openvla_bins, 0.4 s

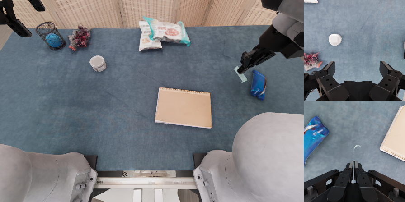R 335 -118 497, -16 48 86, -94 18 -28, 2. L -277 -189 317, 2 42 91, 1 91 -42, 85. Camera 506, -1 -44 -90

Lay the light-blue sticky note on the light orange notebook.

128 128 128 128 128 128 0 128 128 128 128 128 128 255
